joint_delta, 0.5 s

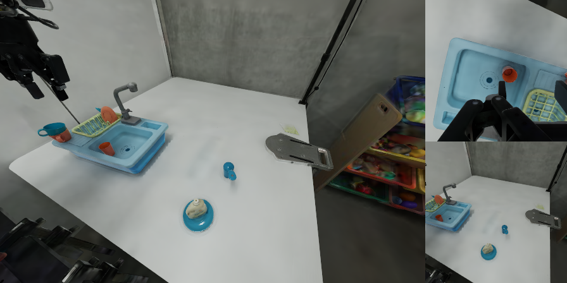R joints 11 0 10 -135 4 129 -3, 438 186 322, -11 2 -99, -39 92 6, 59. Camera 288 -335 483, 67 28 -69, 39 -92 1

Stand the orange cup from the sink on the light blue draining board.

R512615502509453626501499
